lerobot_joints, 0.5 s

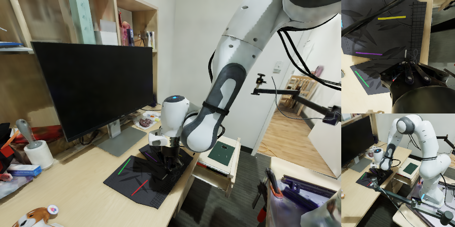R joints -18 35 17 -131 -31 163 -62, 502 33 25, 0 1 -100, -100 2 0, 1. Camera 277 390 526, 49 -75 -45, -82 -57 6
{"j1.pos": -17.9, "j2.pos": 34.7, "j3.pos": 16.9, "j4.pos": -131.2, "j5.pos": -31.0, "j6.pos": 163.0, "j7.pos": -61.7, "grip.pos": 1}

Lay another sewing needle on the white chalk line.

{"j1.pos": -17.6, "j2.pos": 34.2, "j3.pos": 16.6, "j4.pos": -131.4, "j5.pos": -31.3, "j6.pos": 162.9, "j7.pos": -61.2, "grip.pos": 0}
